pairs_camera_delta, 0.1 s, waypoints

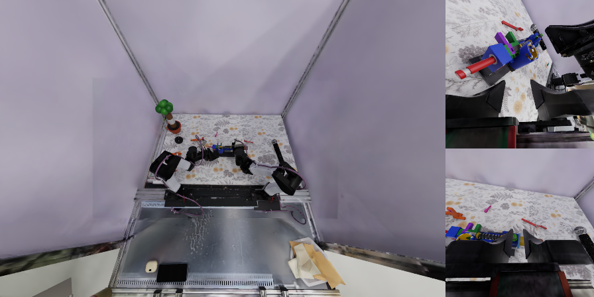R 108 -36 962, -4 -79 61, 99 -10 -7, 27. L -56 52 1005, 85 -29 44, 49 11 -87, 60. Camera 972, 0 -50 -87

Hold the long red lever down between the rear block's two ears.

R: position x=+27 y=-5 z=+12 rotation rx=-7.8 ry=+3.9 rz=-12.5 grip=+10 | L: position x=-1 y=+0 z=+0 rotation rx=+0.1 ry=+0.0 rz=+0.1 grip=-1
